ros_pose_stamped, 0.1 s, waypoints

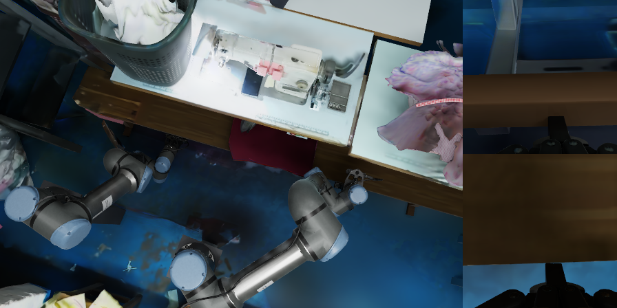R 549 -814 415, 26 -5 -97, 6 -100 7, 0. L 579 98 140, 81 7 -59, 9 -100 0, 0. Camera 170 -370 2155, 19 7 -98, 36 -93 0
right_pose: {position: {x: 0.5486, y: -0.8143, z: 0.4149}, orientation: {x: 0.991, y: 0.036, z: 0.128, w: 0.030}}
right_gripper: {position: 0.0005}
left_pose: {position: {x: 0.5787, y: 0.0978, z: 0.1400}, orientation: {x: -0.890, y: -0.038, z: -0.454, w: 0.020}}
left_gripper: {position: 0.0000}

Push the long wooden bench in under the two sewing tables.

right_pose: {position: {x: 0.5570, y: -0.8099, z: 0.4152}, orientation: {x: 0.990, y: 0.040, z: 0.132, w: 0.028}}
right_gripper: {position: 0.0001}
left_pose: {position: {x: 0.5834, y: 0.0986, z: 0.1415}, orientation: {x: -0.891, y: -0.038, z: -0.452, w: 0.020}}
